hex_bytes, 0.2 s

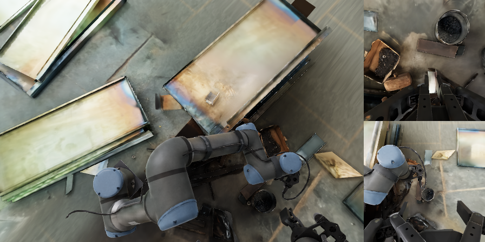R 376 907 -78, 31 89 35, 73 1 -68, 88. L 389 1278 110, 0 100 0, -62 0 -78, 15. Camera 1511, 0 97 26, 100 0 0

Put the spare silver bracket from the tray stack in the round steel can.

800800800800800800000AF89ECA837FF7FF848FFF
